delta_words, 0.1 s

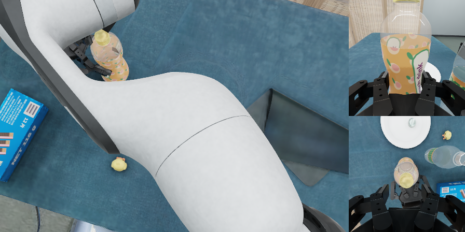R -146 717 341, -3 100 -3, -52 -4 -85, 56. L -144 868 330, 91 24 -34, -34 -5 -94, 48. Camera 992, 0 97 23, 100 0 0

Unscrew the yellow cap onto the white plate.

R right 1 up 2 away 2 tipaway 2 cw 1 tipright 2 open 1 L left 1 down 5 away 12 tipaway 2 ccw 1 close 40
